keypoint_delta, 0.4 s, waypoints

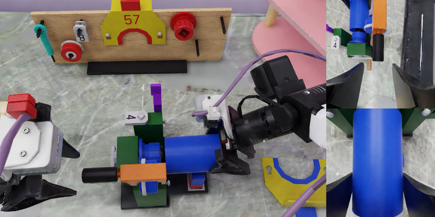R 93 592 250, -77 63 -3, -4 0 100, 76. L -127 396 138, 82 57 9, 4 9 -99, 49. Camera 706, -1 86 51, 100 1 0

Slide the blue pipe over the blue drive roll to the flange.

R489499504498501515500499491 L500500500500499504500500495
